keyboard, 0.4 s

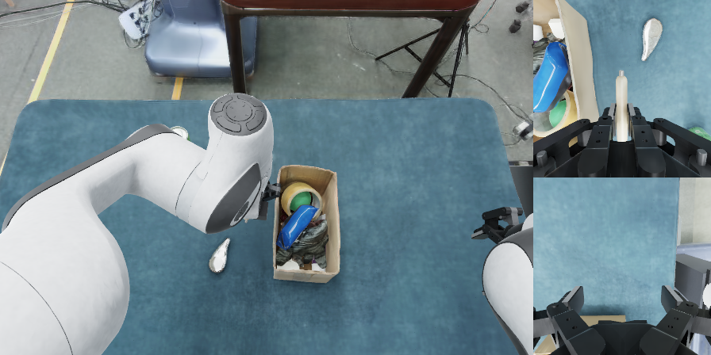R 363 572 88, 1 100 0, -4 0 -100, 85. L -34 676 239, -1 100 2, -99 -1 12, 12. Camera 863, 0 92 39, 100 0 0

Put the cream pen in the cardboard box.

L> d43 r15 s17 e8 x12
